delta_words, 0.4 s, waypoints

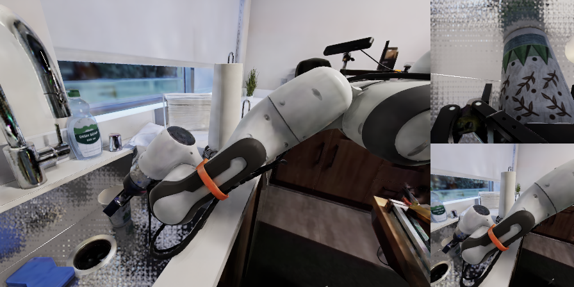R -287 401 428, -63 76 15, -23 0 -97, 87. Camera 299, 2 39 92, 100 -4 0

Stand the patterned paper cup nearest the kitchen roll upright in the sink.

R right 41 up 51 near 11 tipaway 0 open 1
